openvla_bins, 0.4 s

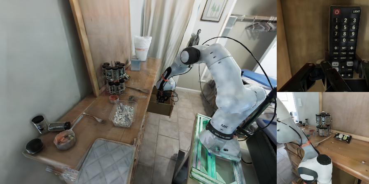R 261 112 1252, -5 84 54, -97 -18 19, 42. Camera 817, 6 -84 -55

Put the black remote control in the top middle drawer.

128 128 128 128 128 128 74
